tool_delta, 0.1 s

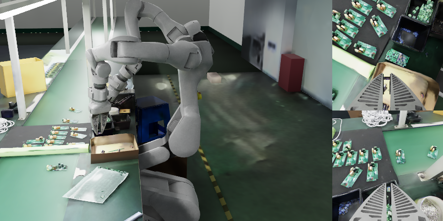R -383 710 1935, -60 80 5, 8 0 100, 9. L -327 708 1649, -11 98 15, 83 1 56, 16. Base. Camera 802, 0 34 94, 100 0 0

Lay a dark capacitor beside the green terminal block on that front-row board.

R500500500500500500496 L506493506499498500497
